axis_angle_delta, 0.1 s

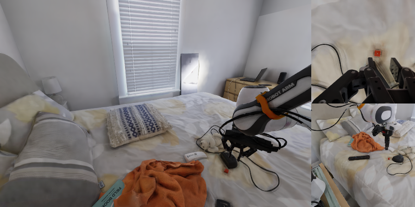R 591 -66 129, 0 0 -100, 79 61 0, 32. Camera 281 422 600, 88 -28 -38, -32 -95 -2

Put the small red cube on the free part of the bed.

position: 1.6 -0.9 -3.4; rotation: 0.08 -0.02 -1.00 4.1; gripper: 3.3
